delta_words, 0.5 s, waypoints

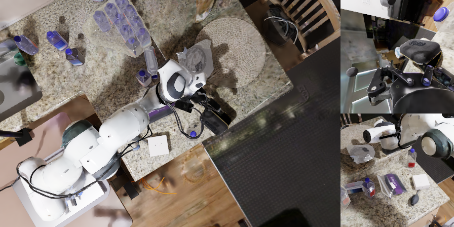R 214 1315 146, 71 47 -52, -39 88 26, 88. Camera 1570, 0 99 11, 100 0 0

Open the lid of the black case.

R left 10 down 2 near 7 tipaway 2 tipleft 1
